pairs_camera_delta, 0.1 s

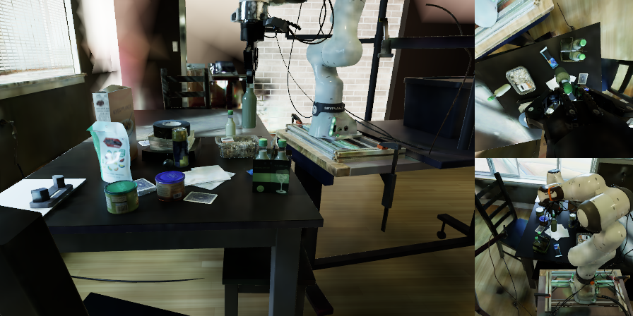R 43 -250 967, -2 95 31, -22 30 -93, 26. Camera 402, 0 -95 -32

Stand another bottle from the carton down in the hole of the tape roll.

position x=-32 y=-13 z=+21 rotation rx=+0.1 ry=-1.0 rz=-1.9 grip=-26
